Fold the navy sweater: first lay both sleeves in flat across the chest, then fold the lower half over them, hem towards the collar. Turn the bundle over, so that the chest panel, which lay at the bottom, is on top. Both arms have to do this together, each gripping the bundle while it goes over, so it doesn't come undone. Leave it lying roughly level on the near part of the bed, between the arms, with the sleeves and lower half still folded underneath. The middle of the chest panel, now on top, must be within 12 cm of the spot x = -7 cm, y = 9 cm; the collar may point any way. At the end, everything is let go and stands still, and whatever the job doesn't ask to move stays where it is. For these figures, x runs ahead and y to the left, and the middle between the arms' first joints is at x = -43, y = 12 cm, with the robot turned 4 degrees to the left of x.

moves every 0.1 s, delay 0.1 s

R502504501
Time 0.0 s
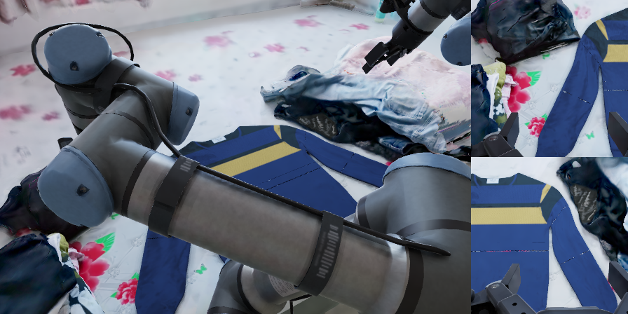C541 R592609469477588541588500548088 L432614383481590540588498547087

R506514506499499497500
R513529511499497494500
R522544516498496491500
R532558518497494489500
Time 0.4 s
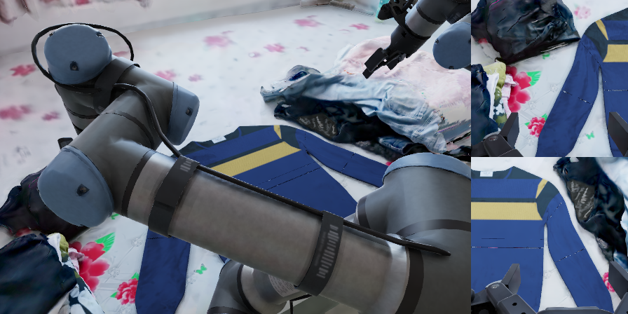C541 R595616471481590540586496550088 L432614383481590540588498547087

R541569518494493488500
R550579514493492487500
R558585506491492487500
R564589497490491488500
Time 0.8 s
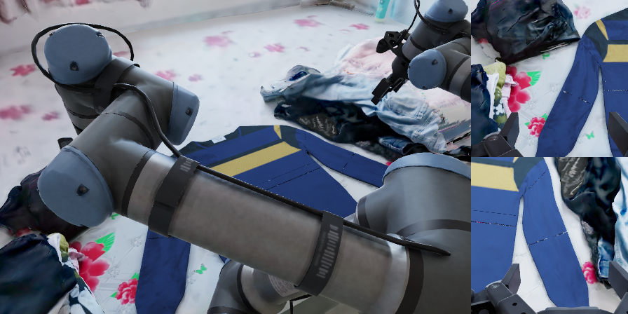C541 R611641476491594532580488558088 L432614383481590540588498547087

R567589487489490490500
R568587476489490492500
R565581466488490494500
R559574459488491496500
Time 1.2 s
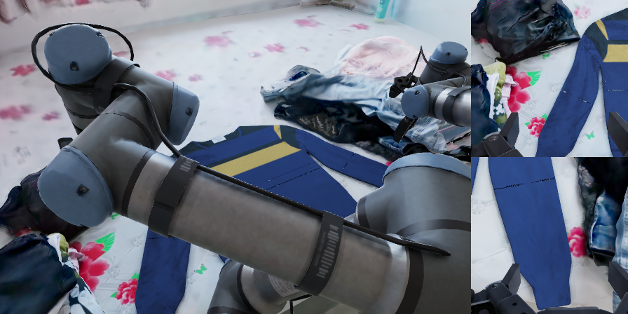C541 R635673470500598518571487570088 L432614383481590540588498547087

R551565456489491498500
R542556455491492500500
R532544459492494501500
R522532467494496501500
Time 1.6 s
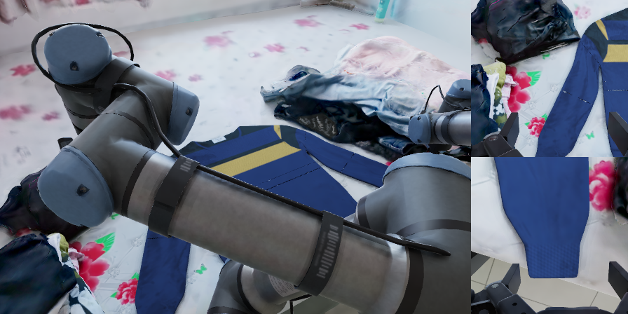C541 R653697454501600504562496578088 L432614383481590540588498547087

R513519479496497501500
R505508491
R501502498
hold
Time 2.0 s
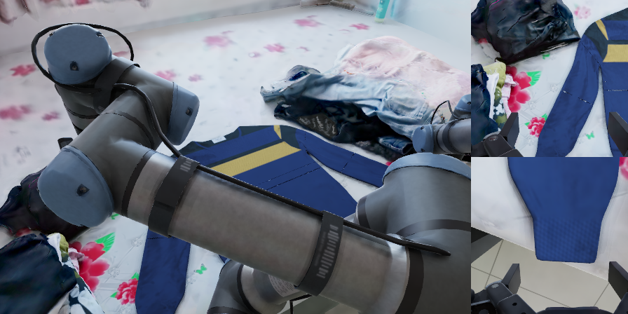C541 R657703447500600500560500580088 L432614383481590540588498547087

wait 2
L499507497499501500500
L495525489496502501500
L491551476491505501500
L491575464486507501500
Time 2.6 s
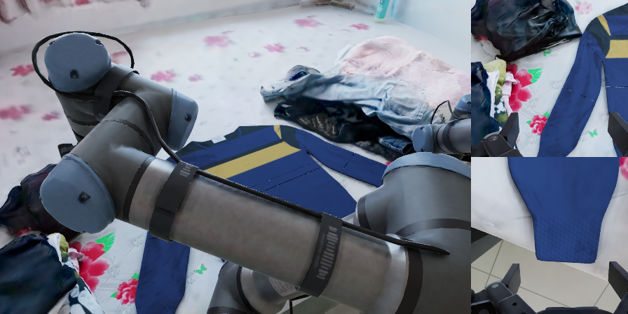C541 R657703447500600500560500580088 L431620381481591538589500545087

L495594453483510500500
L503606445481512498500
L512612440480514496500
L523611440481515494500
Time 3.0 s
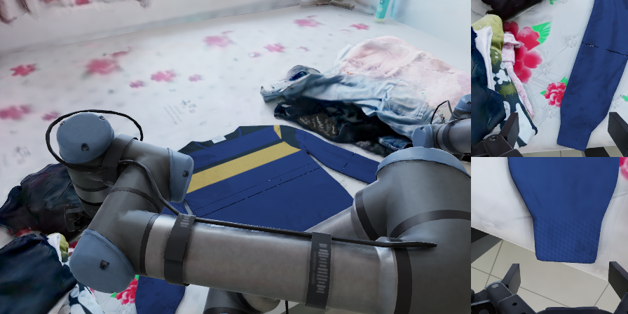C541 R657703447500600500560500580088 L430654364486597520594508532087

L532605443483515493500
L538593449485514492500
L539577458487513493500
L534558469490511494500
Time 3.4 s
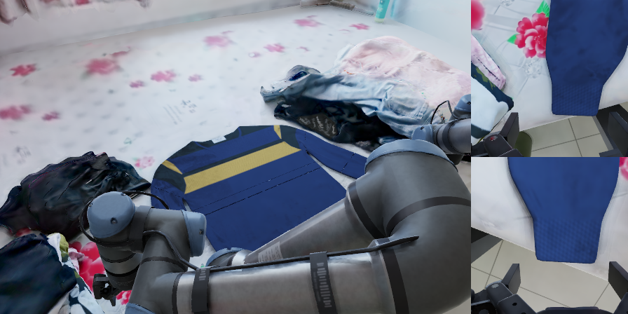C541 R657703447500600500560500580088 L441691343496600500599504513087

L522536481494507496500
L510515492498503498500
L502503498
hold
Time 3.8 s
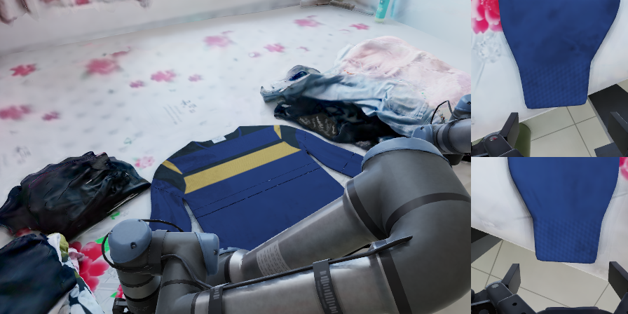C541 R657703447500600500560500580088 L448703337500600493600500504087

hold
hold
R500506500 L500506500
R500512500 L500512500
R500517499 L500516501
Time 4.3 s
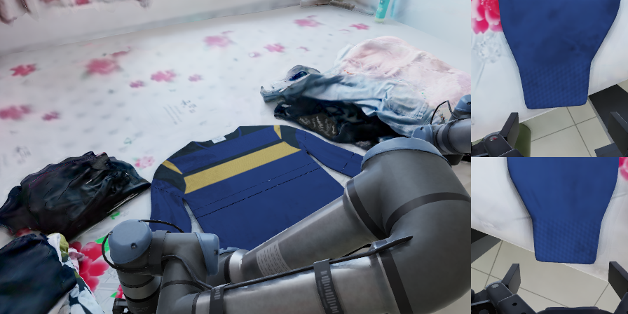C541 R657704447500600500560500580088 L448704337500600493600501504087

R500516499 L500515501
R500516499 L500515501
R500516499 L500516500
R500514499 L501514500
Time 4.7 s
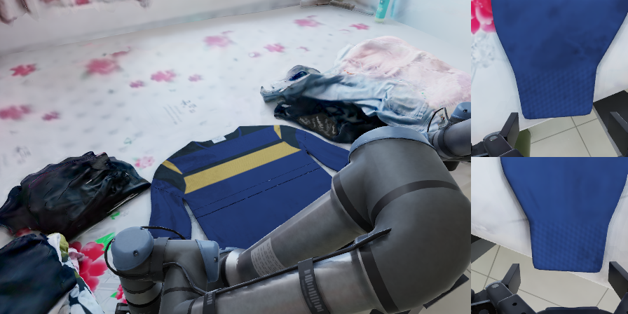C541 R657710447500600500560500580088 L448710337500600493600501504087

R500512499 L501511500
R500508499 L500507500
R500506499 L500506500
R500504499 L500504500
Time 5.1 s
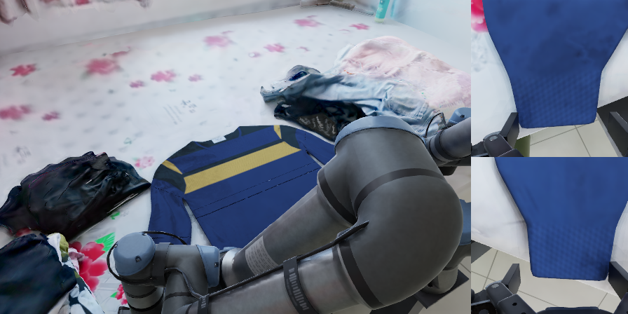C541 R657714447500600500560500580088 L448714337500600493600500504087

R500503499 L500503500
R500502499500500499460 L500502500500500499460
R500501500500500499460 L500501500500500499460
R500501500500500500460 L500500500500500500460
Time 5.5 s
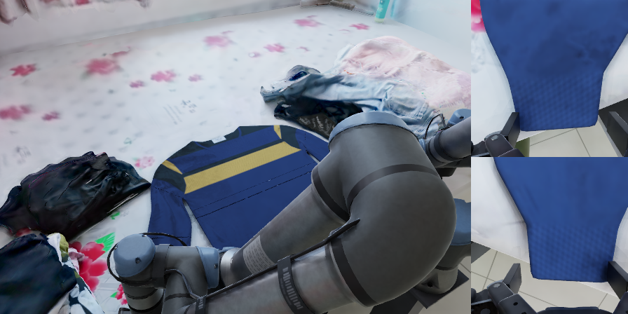C541 R657715447500600500560500580078 L448715337501600493600500504078

R500500500500500500460 L499499500500500501460
R500500500500500500460 L500500500500500500460
R500500499500500500460 L501501500500500500460
R500500499500500500460 L501501500500500500460
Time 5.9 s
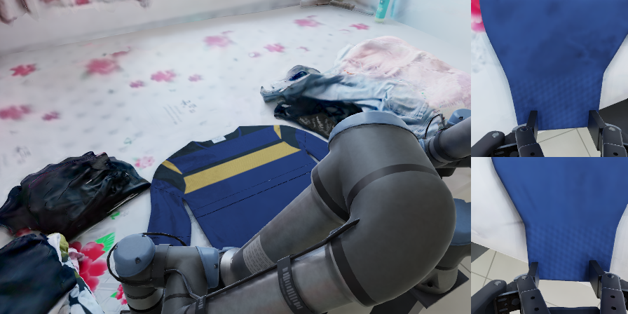C541 R657715447500600500560500580051 L448715337500600493600500504051

R500500499500500500460 L501500500500500500460
hold
hold
hold
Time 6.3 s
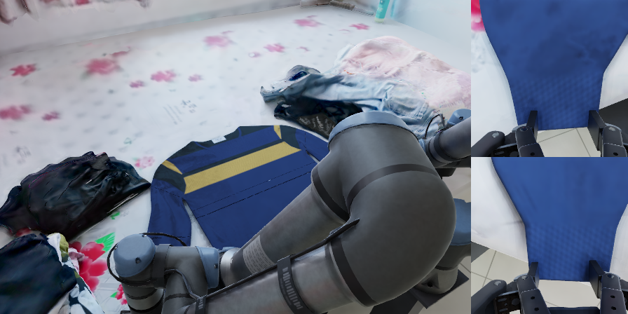C541 R657715447501600500560499580051 L448715337500600493600500504051

hold
R499499494 L499499497
R499497488501500500490 L498497493500500501490
R499496483 L496496490
R500496483502501499490 L497496490500501502490
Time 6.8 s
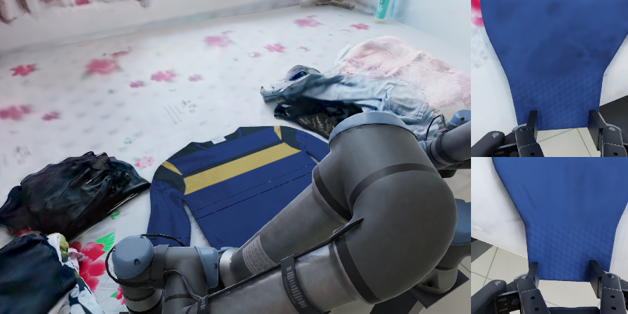C541 R657714445501600501560499580051 L447714335499600493600501504051

R500497484 L497497490
R499496484 L497496490500501502490
R499496484501501499490 L497496490
R499496484 L497496490500501502490
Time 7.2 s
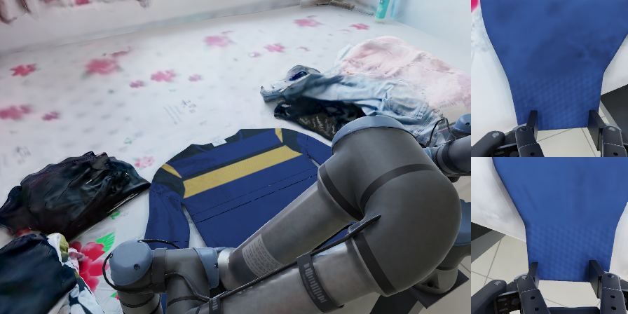C541 R657713439502600503561497579051 L446713331497600493600503503051

R500492491503500498490 L498492495500501503490
R499487498504499498490 L498488499500501505490
R499484502505499497490 L499484502500501506490
R499487501503499497490 L498487502500501505490
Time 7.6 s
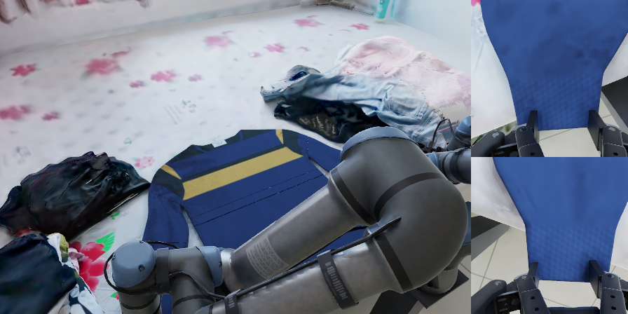C541 R656709436504600507561492579051 L445709330493600493600507502051

R499488501503499497490 L498487502500501504490
R499486502503499497490 L498486503499501504490
R498484504503499497490 L498483503499501505490
R499486503502499497490 L498486503499501504490
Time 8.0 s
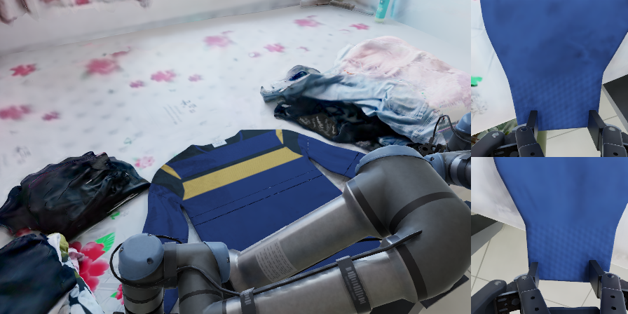C541 R656704437508599510559487579051 L445705331488599493599512501051

R498487504502499497490 L498487502499501504490
R498486504503499496490 L498486503499501504490
R497484504503499496490 L498484503498501505490
R498486503503499497490 L499486503498501504490
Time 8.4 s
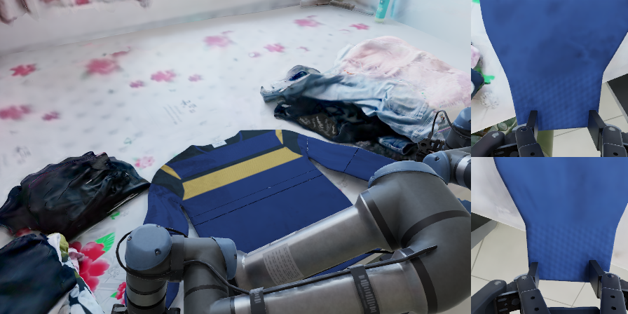C541 R655700438512598513558482580051 L444700332483598492599517500051

R498486503502499497490 L499486503498501504490
R497485504502499497490 L499485504498501503490
R497483505502499496490 L498484505498501504490
R498487504502499497490 L499487504498501503490
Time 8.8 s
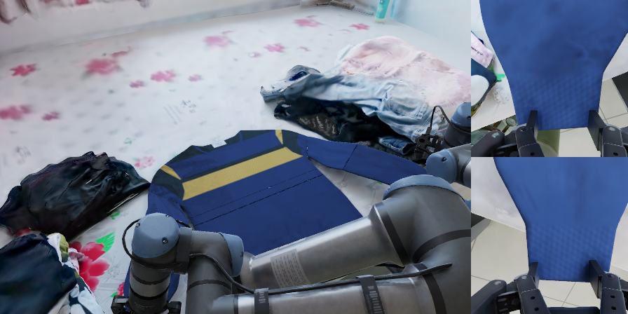C541 R654694439516597516556478580051 L444695333478597490598521498051

R499493502 L499493501
R500497501 L499496500
hold
hold
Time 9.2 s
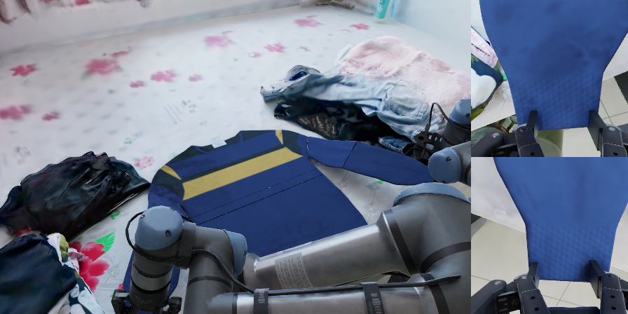C541 R654692439518597517555476580051 L444692334477597489597523497051

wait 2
R498494502500500498490 L499494502499501501490
R497489503501499497490 L499489503498501503490
R495484504501499496490 L499486505498501503490
R495484504502498496490 L500487505498501503490
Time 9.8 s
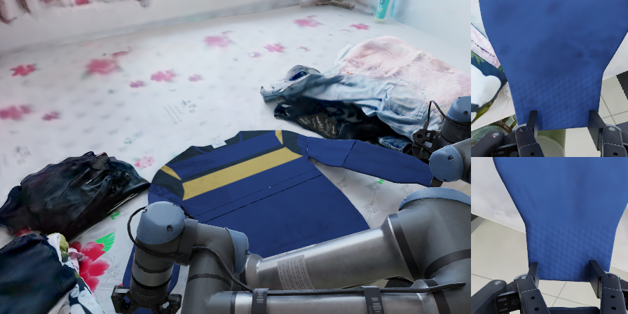C541 R653689440520596517554474580051 L444690335475596488597525496051

R494484504501499496490 L499486506498501503490
R495485504502498496490 L500486505498501503490
R495485503501499496490 L500486505498501503490
R496486503502499496490 L500487505498501503490
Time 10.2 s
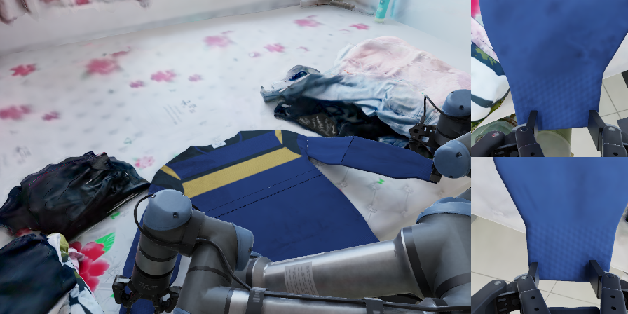C541 R651684441525595519551470581051 L444685337471595486596529494051

R495486504501499496490 L500488506497501503490
R494486504501499496490 L500488506497501503490
R493485505501498496490 L500487506497501503490
R493485504501499496490 L500487506498501502490
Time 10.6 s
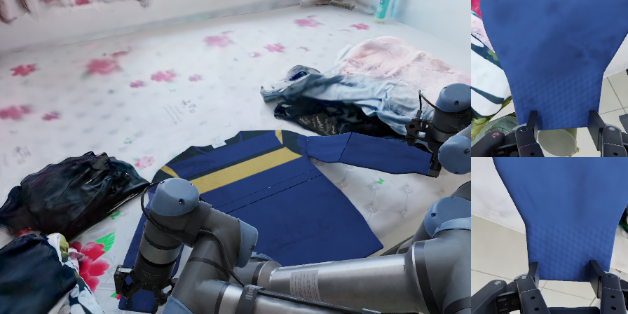C541 R649679443530593521548467581051 L444680339467593483594532492051

R493485504501498496490 L501487506498501502490
R493485504500499496490 L501487507498501502490
R493486504500498496490 L501487507497502503490
R494487503500499496490 L501488506497501502490
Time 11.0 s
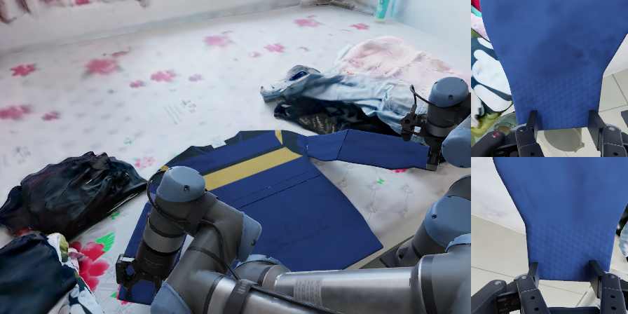C541 R647673444534591522545464582051 L444676341464591481593535489051

R493487503501499496490 L501488506497501502490
R493487503500499496490 L502488507497501502490
R492486504500499496490 L501488508497501503490
R492486504500499496490 L502488507497501502490
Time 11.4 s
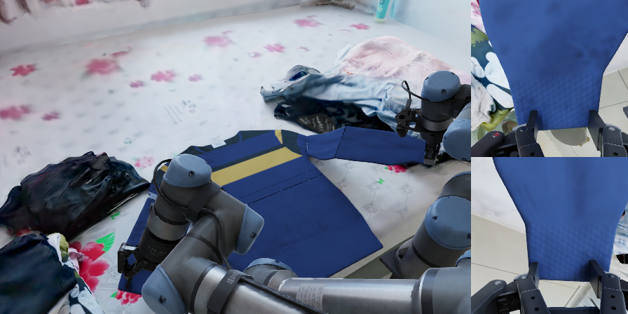C541 R644668446538590523542461582051 L444671344461589478592537487051

R491486503500499495490 L502488507497501502490
R492486503500499495490 L502487507497501502490
R492487504500499495490 L502488507497501502490
R493488504500499496490 L501489506497501502490
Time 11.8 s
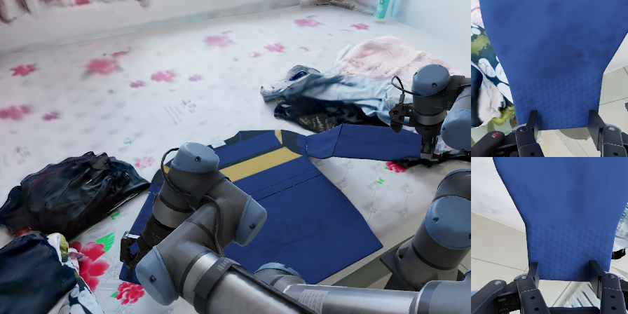C541 R641663447543587523539459583051 L445666346458587476591539484051

R492488503500499496490 L502489507497501502490
R491487502500499496490 L502489508496501502490
R490487503500499496490 L503488508496500502490
R490487503500499496490 L503489508497501502490
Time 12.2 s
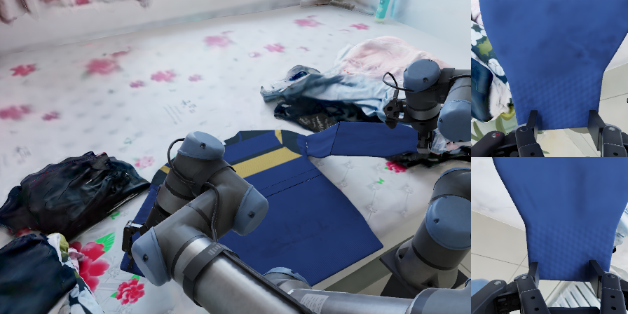C541 R638659448547585524535457583051 L446662349455585473589541481051

R490488503499499495490 L503489507497501502490
R490487503499499495490 L502488508497501502490
R490487503499499495490 L503488508496500502490
R490488502500499496490 L503489508496500502490
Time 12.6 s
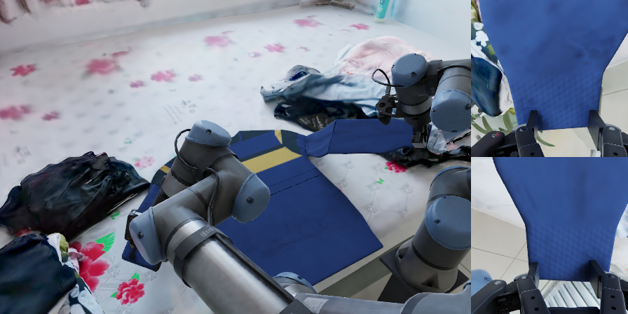C541 R635654449552582524532456584051 L447658352453583470588543479051

R490489502500499496490 L502494505
R489489502500499496490 L500497502
R489488503500499495490
R488488503500499495490
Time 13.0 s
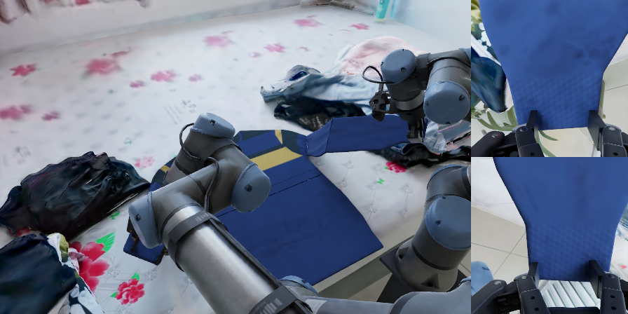C541 R631650450556579524529454584051 L447656353451581467587544478051

R489489503499500495490
R489489503499500496490
R489489503499499496490
R489489502500499496490
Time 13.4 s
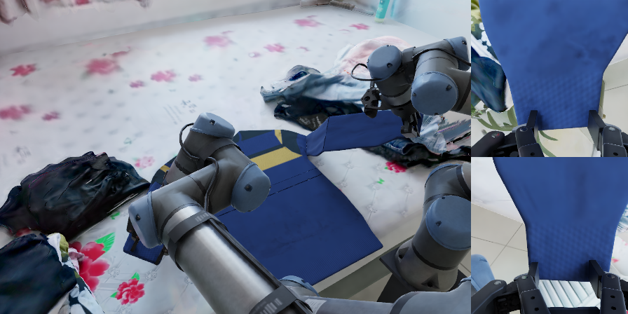C541 R627645451560576524525454585051 L447656353451581467587544478051

R489489502500499496490
R489490502500500496490
R488490503499499496490
R487490502499499495490
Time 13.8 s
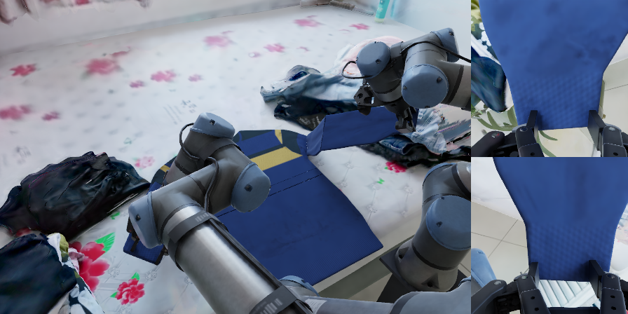C541 R623642452564573524522453585051 L447656353451581467587543478051

R487490502499499495490
R487490502500500495490
R488490502499500496490
R488490502500500496490
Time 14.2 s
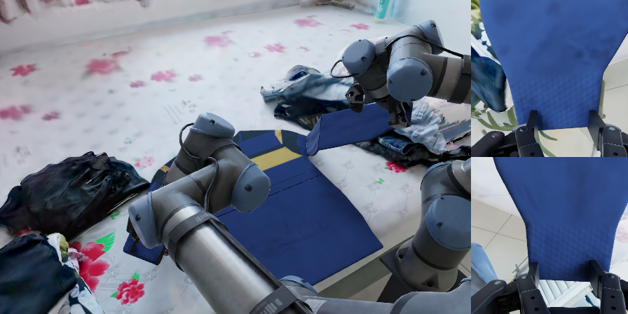C541 R618638453568569524519452586051 L447656353451581467587544478051

R488491502499499496490
R487491501499499496490
R486491502499499496490
R486491501499500496490
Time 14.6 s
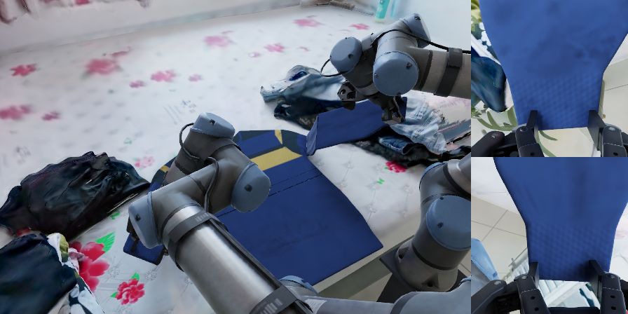C541 R614634454571566524516452586051 L447656353451581467587543478051

R487492502500500496490
R487491502500499497490
R486491502500499497490
R487491502499499497490
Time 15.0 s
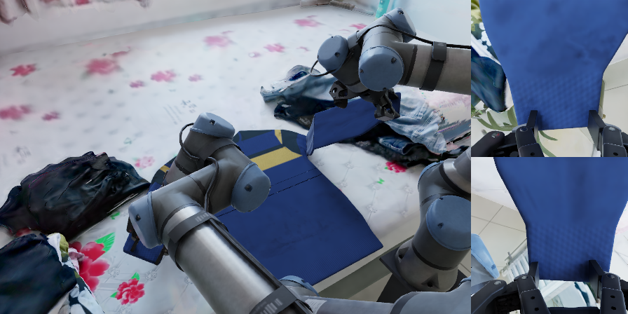C541 R609631455574563524513452587051 L447656353451581467587544478051

R487493501499499497490
R486493501
R485493501500498498490
R485493502
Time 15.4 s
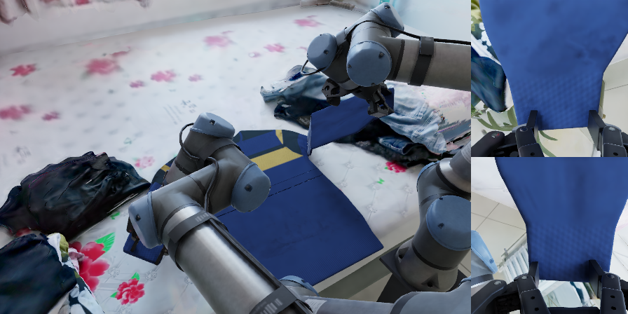C541 R604628456575561525510452587051 L447656353451581467587543478051

R485493502500498498490
R485493503499498499490
R485493502499498498490
R486494502
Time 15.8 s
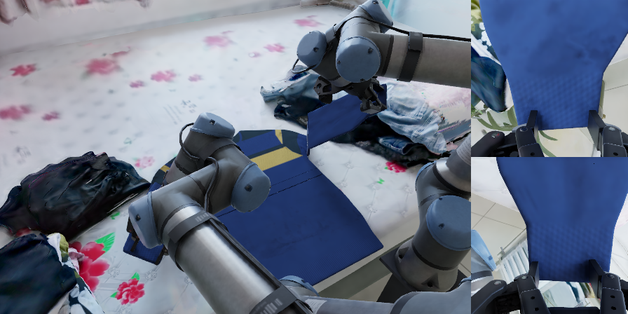C541 R599626457576560526507452588051 L447656353451581467587544478051

R486494502500498499490
R485495502499497500490
R484495502499496500490
R484495502499497500490
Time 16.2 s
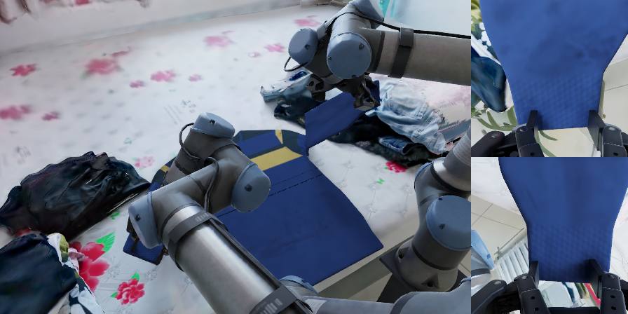C541 R593624458576559528504453588051 L447656353451581467587544478051

R485494502500497500490
R485494502
R484495502499497500490
R485496502
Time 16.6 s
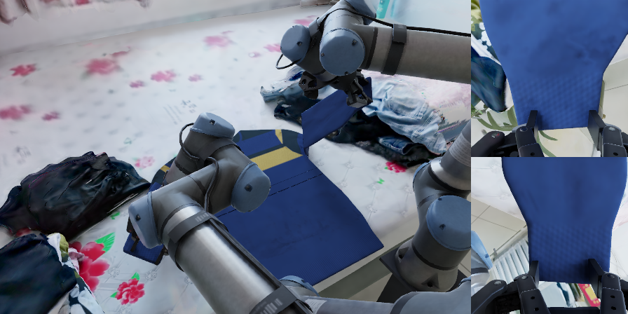C541 R588622458575559530501453588051 L447656353451581467587544478051

R485496502499497501490
R485496502499497501490
R483496502499496501490
R483497502499497501490
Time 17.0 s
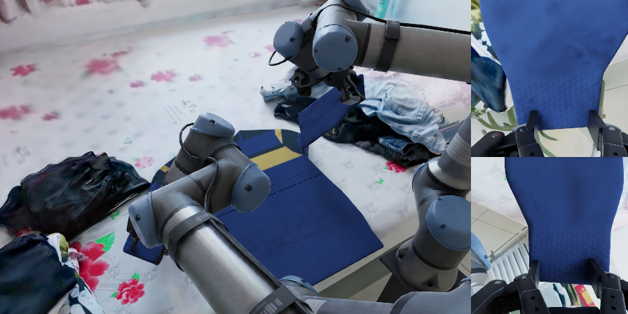C541 R583620459573560532499455589051 L447656353451581467587544478051

R483497502499497502490
R484497502499497502490
R483497502499496501490
R484498502499497501490
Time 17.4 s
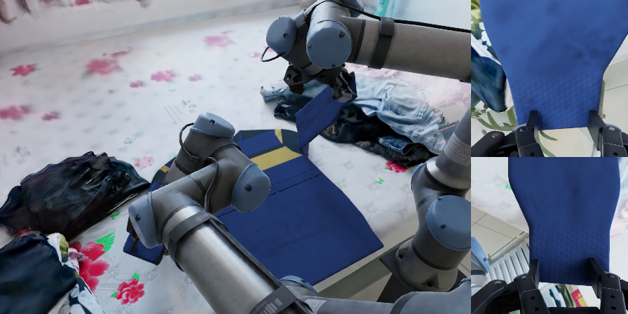C541 R577619460571562534496456589051 L447656353451581467587544478051

R484498502499497501490
R484499502498497502490
R483499502498497502490
R483499502498497502490
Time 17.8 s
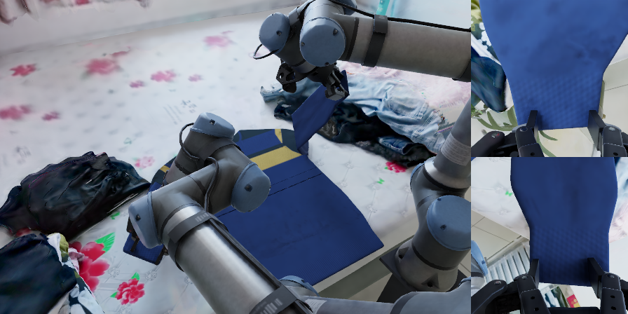C541 R570618461568564536493457590051 L447656353451581467587544478051

R483499502499497502490
R483499502499496502490
R483499502499496502490
R484499502498497502490
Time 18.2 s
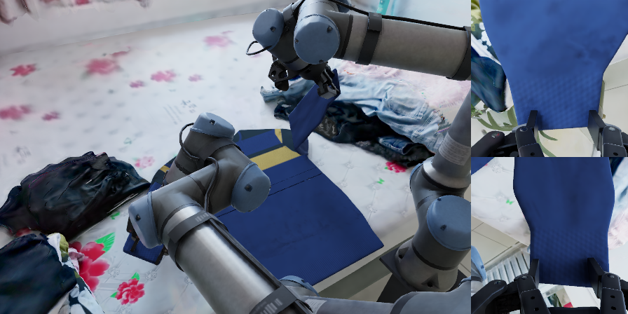C541 R565618462565566537491458590051 L447656353451581467587544478051

R484500502498497502490
R483501502498497502490
R483501502498497501490
R483501502498497501490
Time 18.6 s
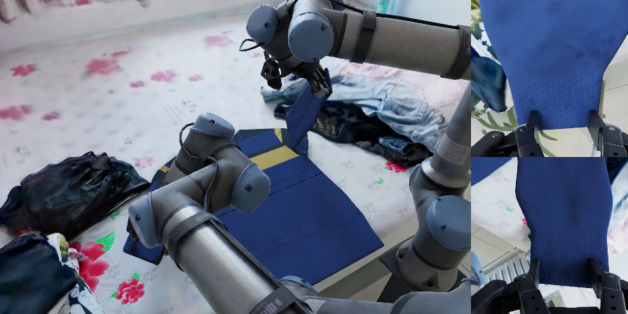C541 R559618463562568538488460591051 L447656353451581467587544478051

R483501502498497502490
R483501501498497502490
R482501501498498502490
R484501501499498501490
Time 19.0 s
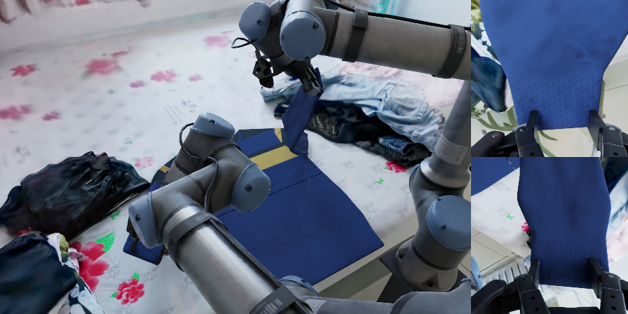C541 R553618464559570539486462591051 L447656353451581467587544478051

R484502502499498502490
R484502502498497501490
R483503502498497502490
R483503502498497501490
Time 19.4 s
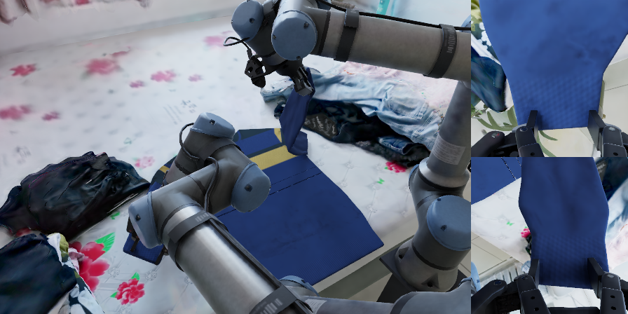C541 R548618465557572539484463591051 L447656353451581467587544478051

R483504502498498501490
R483503502498498501490
R483503501498498501490
R485503502498498501490
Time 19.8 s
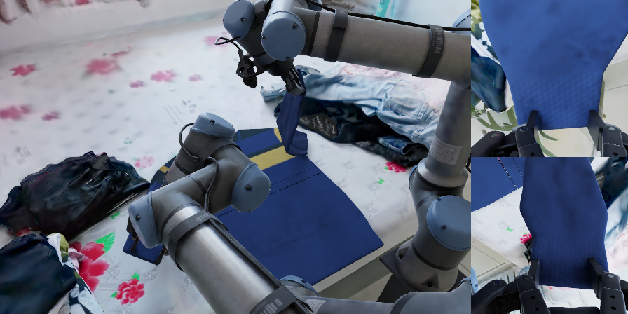C541 R542619466555574539481465592051 L447656353451581467587544478051

R484504502498498501490
R484504502498498501490
R483505501498498501490
R484505501498498500490
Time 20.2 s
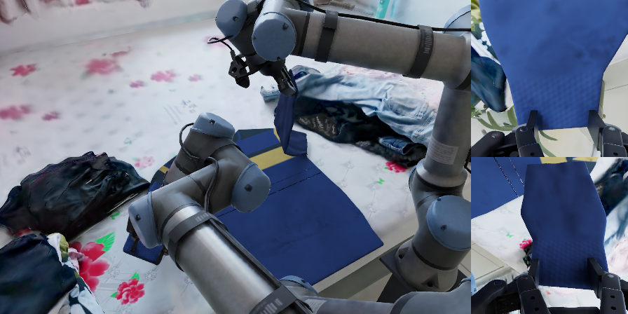C541 R536621466553575539479467592051 L447656353451581467587544478051

R484505501497498500490
R484505502497498500490
R483505502
R485505502498499500490
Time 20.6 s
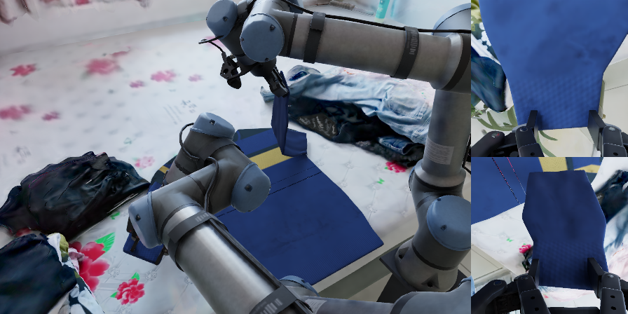C541 R530622467552576538477470592051 L447656353451581467587544478051

R485506501
R485507501498498500490
R485507501498498500490
R484507502498498500490
